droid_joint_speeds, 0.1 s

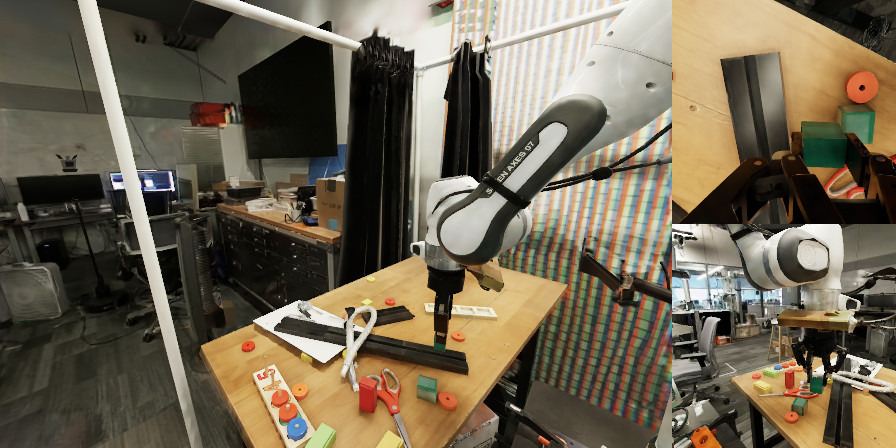R joints 0 -14 -7 -161 -4 146 -27, 364 -45 121, -3 -1 -100, -39 92 1, 31. Camera 114 478 511, 73 -64 -24, -66 -75 -3

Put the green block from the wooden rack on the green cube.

[0.09, 0.04, 0.12, -0.07, 0.06, 0.14, 0.25, 1.00]
